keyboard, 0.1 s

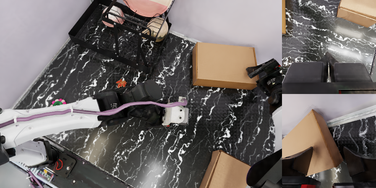R 486 693 345, 17 52 84, 76 47 -45, 86. L 88 605 122, 80 58 -15, -16 -3 -99, 0. Camera 750, -1 94 35, 100 1 0

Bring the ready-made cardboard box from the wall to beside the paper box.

R> a8 s6 L> a10 f3 w9 q1 j1
